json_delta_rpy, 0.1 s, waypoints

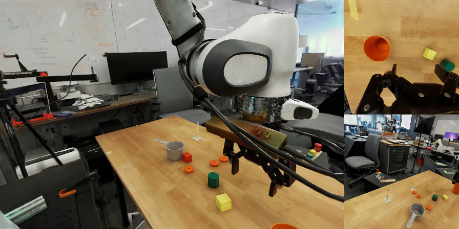R 527 -165 138, 1 2 -100, -8 100 2, 88. Camera 207 -354 425, 49 82 -31, 85 -53 -5

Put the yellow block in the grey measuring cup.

{"arm": {"position": {"x": -3.6, "y": 46.3, "z": 0.1}, "rotation": {"roll": -1.0, "pitch": 0.3, "yaw": 3.1}, "grip": 0.75}}
